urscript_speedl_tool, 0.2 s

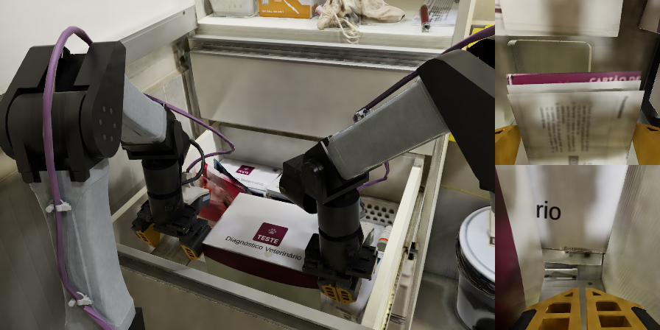R 101 543 451, 6 100 -4, 90 -7 -43, 0. L -180 541 578, -5 100 1, 91 5 -42, 74. Camera 239, -5 54 84, 100 9 0

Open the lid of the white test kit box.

speedl(in_tool([0.003, 0.000, -0.008, 0.00, -0.01, 0.03]), a=5) # right
rq_move(255) # right
speedl(in_tool([-0.003, 0.000, -0.010, 0.01, 0.01, -0.01]), a=5) # left
rq_move(90) # left
